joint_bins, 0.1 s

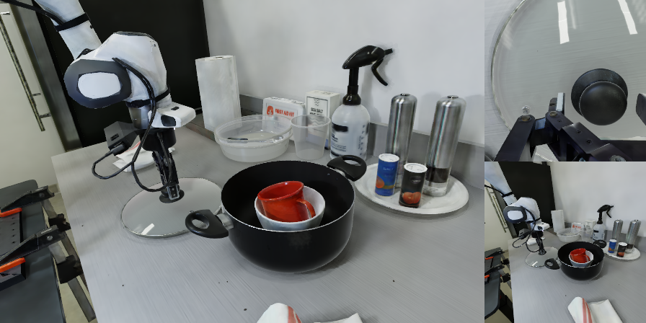R joints 1 24 -9 -143 12 168 -9, 448 -79 51, 0 0 -100, 19 98 0, 72. Camera 257 -673 390, 51 74 -43, 79 -60 -10

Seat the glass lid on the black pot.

128 128 128 128 128 128 128 209
